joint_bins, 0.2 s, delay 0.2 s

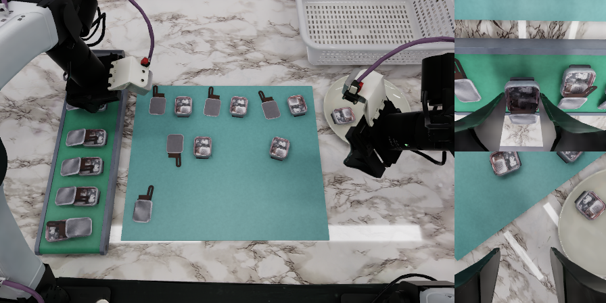R joints 1 76 52 -40 -31 -48, 279 -229 111, 34 53 -78, 84 -55 -1, 58. L joints -6 116 92 -63 12 82, 389 269 68, 2 -20 -98, -100 -3 -1, 38. Camera 7 3 704, 40 0 -92, 2 -100 1

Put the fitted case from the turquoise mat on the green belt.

128 128 128 128 128 128 171 128 128 125 131 128 128 77
